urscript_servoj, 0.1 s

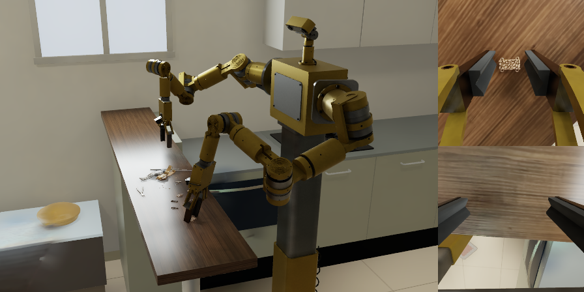R joints -47 41 85 -101 58 134 27, 433 -454 44, 2 1 -100, 5 -100 -1, 91. L joints 17 66 -25 -86 -67 93 -19, 513 218 15, 17 -21 -96, -78 -63 0, 37. Camera 946 1674 835, -33 -88 -34, -94 35 0
servoj([-0.8254, 0.7136, 1.4858, -1.7554, 1.0134, 2.3397, 0.4727]) # right
rq_move(0) # right
servoj([0.2891, 1.1518, -0.4355, -1.4972, -1.1720, 1.6163, -0.3399]) # left
rq_move(151) # left

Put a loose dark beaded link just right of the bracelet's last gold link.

servoj([0.2878, 1.1504, -0.4363, -1.4980, -1.1732, 1.6168, -0.3382]) # left
rq_move(147) # left
